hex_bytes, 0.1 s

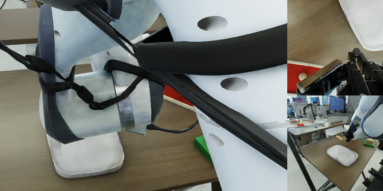R 37 605 698, 10 87 48, -98 1 19, 13. Camera 690, 9 63 77, 99 -15 0

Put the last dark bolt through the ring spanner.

7B67727DE82C8AB8A6FFF
